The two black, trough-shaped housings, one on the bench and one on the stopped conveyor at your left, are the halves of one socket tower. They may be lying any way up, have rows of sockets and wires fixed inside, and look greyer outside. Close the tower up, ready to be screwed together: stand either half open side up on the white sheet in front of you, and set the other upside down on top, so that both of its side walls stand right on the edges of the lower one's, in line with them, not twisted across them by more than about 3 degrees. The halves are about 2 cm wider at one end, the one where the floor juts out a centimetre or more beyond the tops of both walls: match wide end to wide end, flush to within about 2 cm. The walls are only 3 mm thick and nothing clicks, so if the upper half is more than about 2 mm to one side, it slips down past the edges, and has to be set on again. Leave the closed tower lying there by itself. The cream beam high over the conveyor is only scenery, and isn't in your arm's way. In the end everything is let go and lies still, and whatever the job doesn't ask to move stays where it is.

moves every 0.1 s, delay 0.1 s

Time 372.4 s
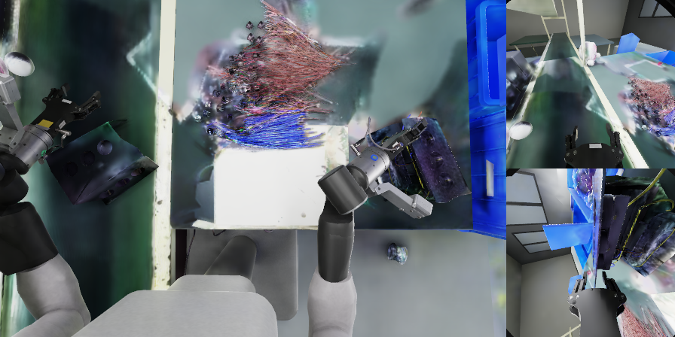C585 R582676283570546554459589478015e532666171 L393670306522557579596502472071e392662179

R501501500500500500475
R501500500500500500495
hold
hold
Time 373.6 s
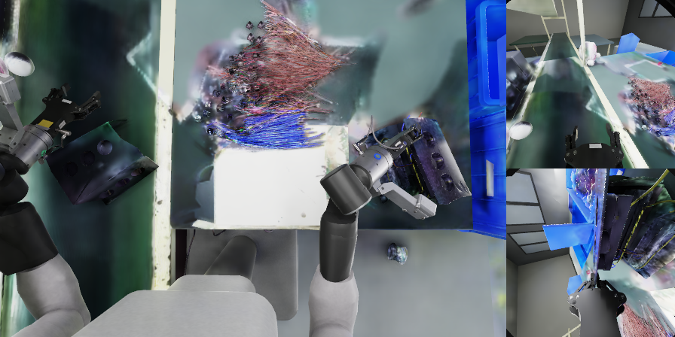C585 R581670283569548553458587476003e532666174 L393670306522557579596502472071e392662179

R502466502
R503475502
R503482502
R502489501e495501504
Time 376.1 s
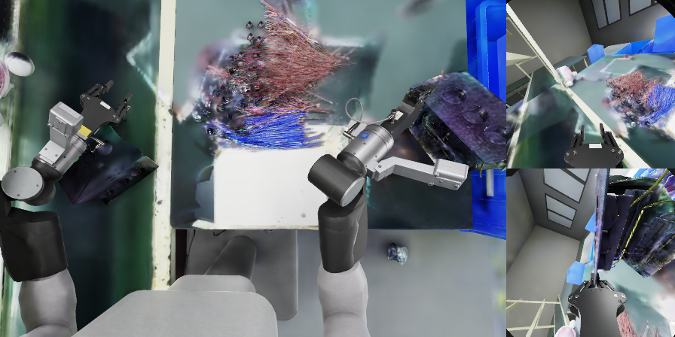C585 R575645299569517570525585454003e541666181 L423666303544540580569541441038e387659171

R484486521491489480498e507499504 L535498492511515509500
R483485521492489480498e505499504 L536498491511516509500
R482489520492490481498 L535498490510515510500
R480489520492489480498 L536496489510515510500
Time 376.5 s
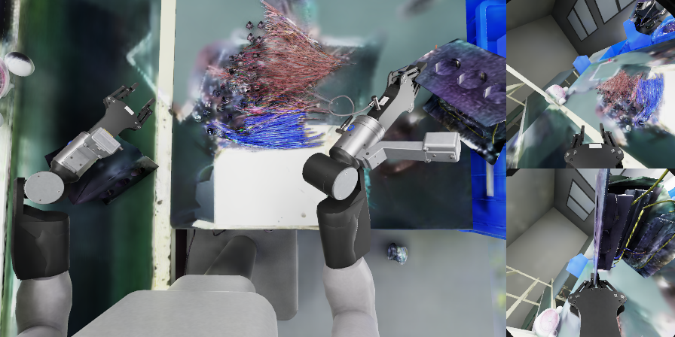C585 R568640306562508578552570451003e546664182 L435665301554536576552557436038e383657172

R478490521492489479498 L537494487511516509500
R478491520492489479498 L537493486511516509500
R477493520492489480498 L539494485511515509500
R477493519492489480498 L541494484512515509500
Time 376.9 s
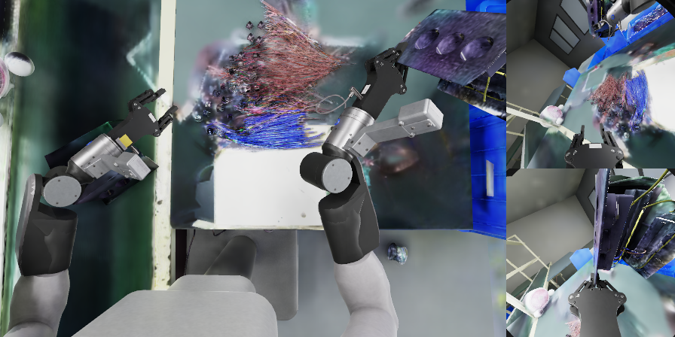C585 R557636315548500588579543457003e555661186 L452663295566533567526574438038e380656177

R475495518492489480498 L542498490510514508500
R475497517492489480498e514492509 L541501496508512507500
R475499516492489480498e513492510 L528501500505507504500
R475501516492490480498 L516500501502503501500
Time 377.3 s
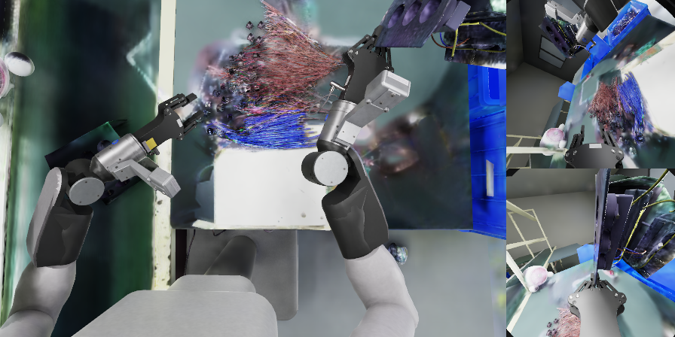C585 R547636320534499594593516466003e561658189 L465663293572533561511581443038e380657181

R475502514493490480498 L506500501
R475503513493489480498 L502500501
R476506512492489480498
R477507511493490480498
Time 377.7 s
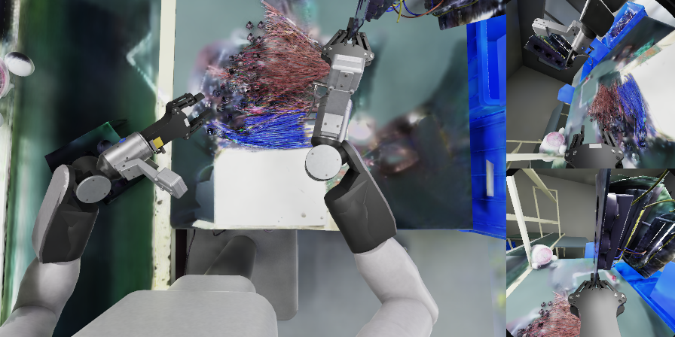C585 R536638325518502598597485482003e567653194 L466663294572533561511582443038e381657183

R477508510493490480498
R477510509493490480498
R478510508493490480498
R479512508493489480498
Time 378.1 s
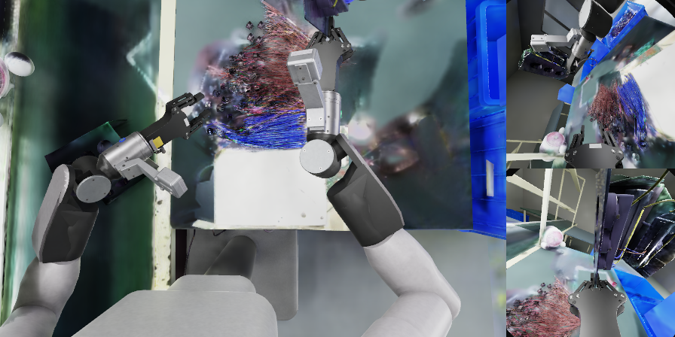C585 R525645328502510599588453503003e573647201 L466663294572533561511582443038e381657183

R480513507493489480498
R481514506493490479498
R482515505493490480498
R483515505493490480498
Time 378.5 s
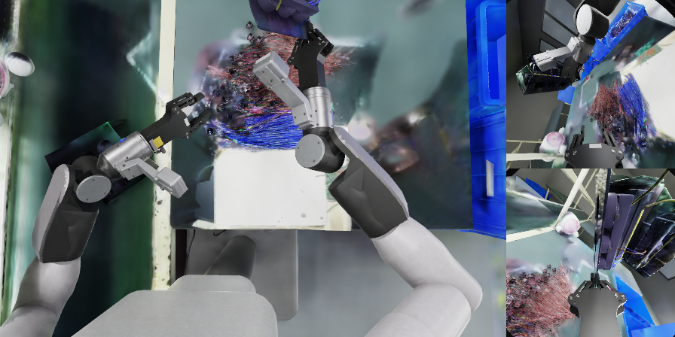C585 R517652329492521597572433520003e577641206 L466663294572533561511582443038e381657183

R485516504493490480498
R486517503494489480498
R489518501494489480498
R491520499493490480498
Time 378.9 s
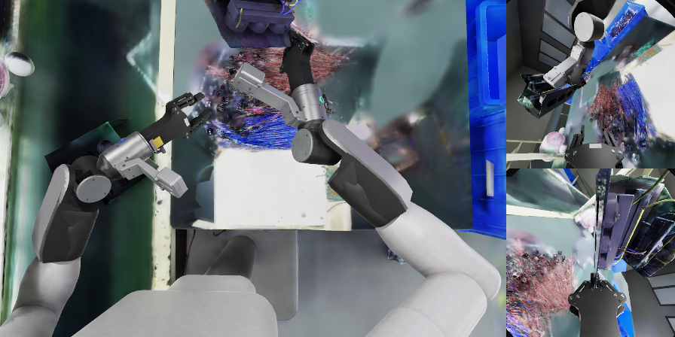C585 R511661329485535593545419538003e579634213 L466663294572533561511582443038e381657183

R493520498493490481498
R494520497493489481498
R498520497494489481498
R499520496494490481498
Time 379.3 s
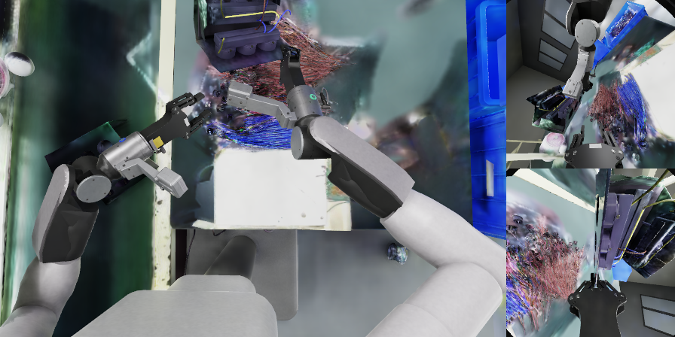C585 R508672326483549585514416552003e580628219 L466663294572533561511582443038e381657183

R500517496495492484498
R500513497496493487498
R500507500498495492498
R499503501499497495498e498500502
